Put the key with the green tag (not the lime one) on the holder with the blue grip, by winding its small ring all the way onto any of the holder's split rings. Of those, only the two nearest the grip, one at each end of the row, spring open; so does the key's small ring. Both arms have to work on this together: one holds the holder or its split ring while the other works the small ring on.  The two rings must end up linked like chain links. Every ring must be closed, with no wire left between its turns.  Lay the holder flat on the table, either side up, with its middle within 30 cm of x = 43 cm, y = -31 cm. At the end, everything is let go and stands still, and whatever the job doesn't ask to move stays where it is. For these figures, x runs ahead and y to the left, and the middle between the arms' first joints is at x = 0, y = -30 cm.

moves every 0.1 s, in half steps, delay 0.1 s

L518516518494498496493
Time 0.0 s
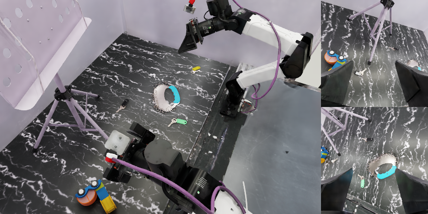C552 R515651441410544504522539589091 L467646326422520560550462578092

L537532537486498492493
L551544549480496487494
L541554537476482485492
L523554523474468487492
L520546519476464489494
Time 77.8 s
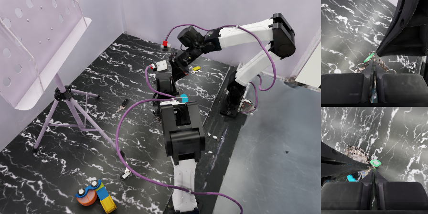C552 R507687428429569487511528595002 L508691426514533593594466498002

R511516524510512492500 L500506496
R511516524510512492500 L500506496
R509516524510512492500 L500506498
R509514524510510492500 L500506496
R509514524510510492500 L500506496
R509514524510510492500 L500506496
R509514524510510492500 L500506498
R509514524510510492500 L500506496
R509514524510510492500 L500506496
R511514526510510492500 L500506496
R513516528510510492500 L500506498
R515516530510510492500 L500506496
R515516532510510492500 L500506498
R515516532510510494500 L500506496
R515516532512510494500 L498506496
R513516532512510494500 L498506496
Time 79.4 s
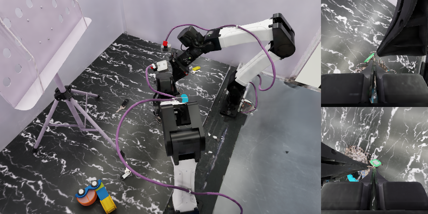C552 R508688428430570487511529595001 L509691426514533593594466498002

R513516532512510494500 L498506496
R513516532512510494500 L496506496
R513516532512510494500 L496506496
R513516532512510494500 L496506496
R513516532514510494500 L496506496
R513516532514510494500 L496506496
R511516532514510494500 L496506496
R513516532512510494500 L496506496
R513516532514512494500 L496506496
R511516532514512494500 L496506496
R517514530514510492500 L498506496498502504500
R521512531512510492500 L498506496498502506500
R525510529512510490500 L498506496498504508500
R527510529512510490500 L498506496498504510500
R523508529512510492500 L494506496498502510500
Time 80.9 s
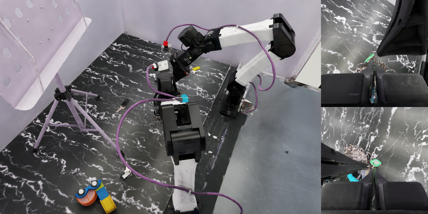C552 R509688429430571487511529595001 L509691426515533593594467496002

R521508529512510492500 L490506496498500508500
R517508528512510494500 L488504496498498506500
R515508528512510494500 L486504496
R515508528512510494500 L484504496
R513508528512510494500 L484504496
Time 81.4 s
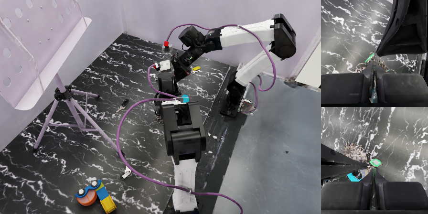C552 R510688429431571487511529595001 L510691426516533593595469495002

R513508528512510494500 L484504496
R513508528512510494500 L484504496
R513508528512510494500 L486504496
R513508528512510494500 L484504496
R513508528512510494500 L484504496
R513508528512510494500 L484504496
R513508528512510494500 L484504496
R515508526512510490500 L486504496500500514500
R515510526512508484500 L488504496499502524500
R517510524513506480500 L490504496501504534500
R515512522511504478500 L488504496499504540500
R513514522512506482500 L486504494499502532500
R509512522512506488500 L484504494497498522500
